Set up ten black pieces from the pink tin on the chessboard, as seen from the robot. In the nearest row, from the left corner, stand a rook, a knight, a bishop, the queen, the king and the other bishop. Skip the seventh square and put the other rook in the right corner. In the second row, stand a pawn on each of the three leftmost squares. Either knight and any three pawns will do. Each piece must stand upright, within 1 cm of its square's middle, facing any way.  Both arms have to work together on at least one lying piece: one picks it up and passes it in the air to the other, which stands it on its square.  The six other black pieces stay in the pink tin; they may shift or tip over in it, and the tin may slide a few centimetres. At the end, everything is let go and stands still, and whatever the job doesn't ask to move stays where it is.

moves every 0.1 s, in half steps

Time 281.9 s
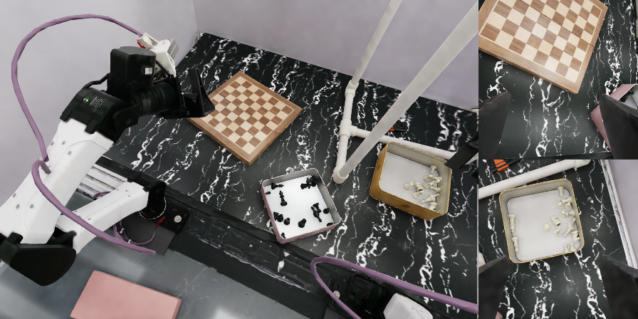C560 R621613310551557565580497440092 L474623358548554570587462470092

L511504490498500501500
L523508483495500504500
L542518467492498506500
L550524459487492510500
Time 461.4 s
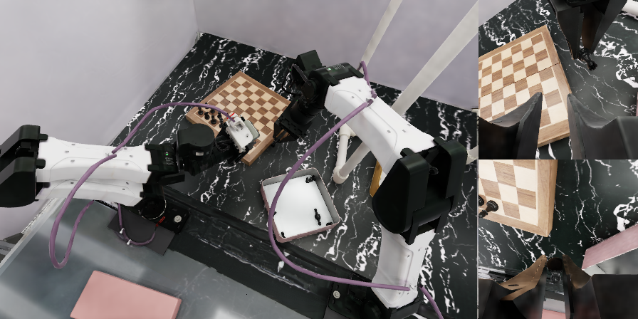C560 R528649353482595526578530445017 L511641349579518559551533421026

R482506537491534518500 L515508504506490493500
R487508528491526513500 L509508500505494496500
R488508526492524512500 L505508506503494497500
R488506526492522512500 L501506513501494497500
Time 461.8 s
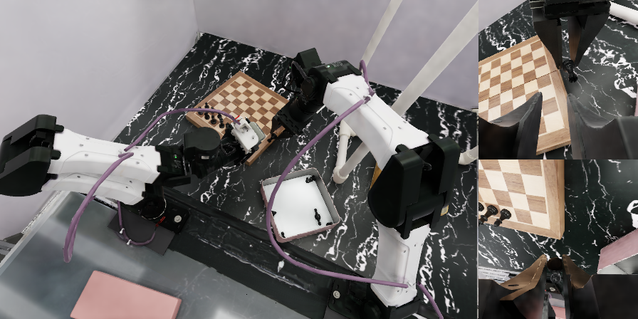C560 R526649355480595525570532436017 L514641348579515560553533422026

R488506526492522512500 L505512515
R488506527492522512500 L507514515
R490508527492522512500 L508508516
R490508527492522510500 L508502518
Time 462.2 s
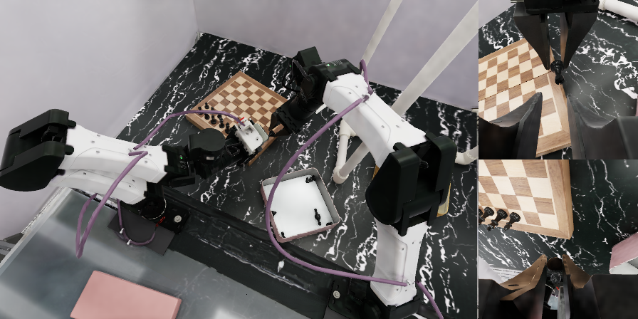C560 R525649357478594525563533430017 L516644349578516560553534422026

R491508524495518509500 L505496515
R493506519496512506500 L503492512
R496508515495508504500 L502488510
R496508515497506503500 L502488510
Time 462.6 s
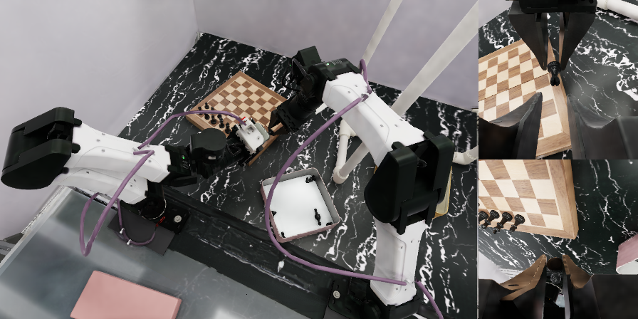C560 R525649358478594524560533427017 L516644350578516561553533422026

R496508515497506503500 L500490509
R498510514497506503500 L500492509
R497508512 L499494507
R499504507 L500496504
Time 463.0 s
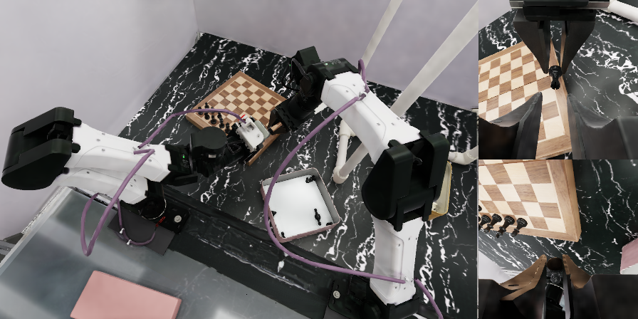C560 R524650360477595524558533425017 L516643351577515562555533423026

R497500503
hold
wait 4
L504502505
L508504507502502499500
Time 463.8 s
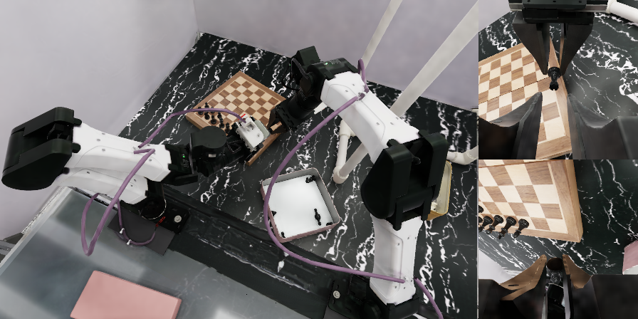C560 R524650360477594524557533425017 L516643351578515561555533423026

L513508514
L516510515502504499500
L517506512
L514498507500506496500
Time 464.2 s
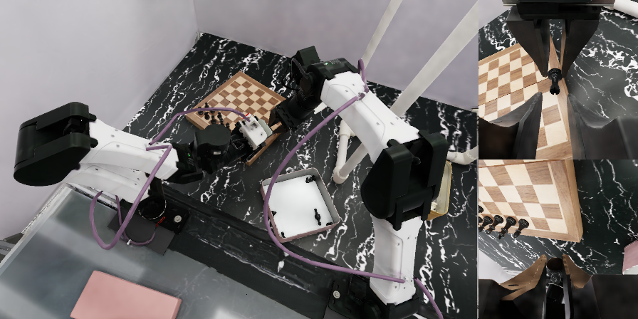C560 R524650360477594524557533424017 L518646354578516561554534423026

L514494507500506496500
L512496508500506496500
L515504509
L515508509
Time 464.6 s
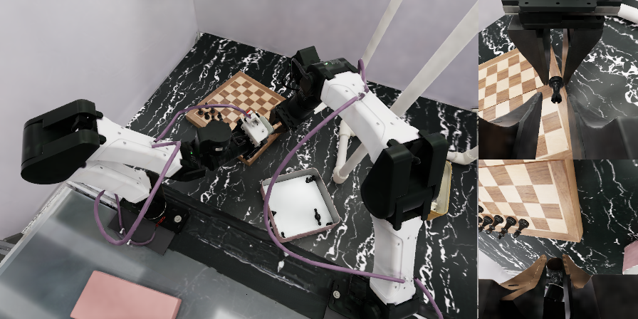C560 R524650360477594524557533424017 L520646355579515560553533422026

L511504504
L507498501
L504494498
L502496499
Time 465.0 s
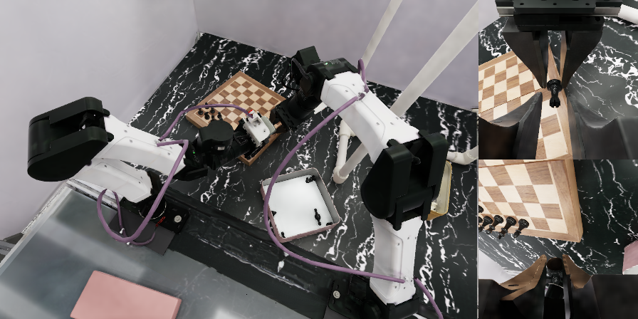C560 R524650360477594524557533424017 L521646356579515559552533421026

hold
hold
hold
L500500500500502500481
L500502500500502500481
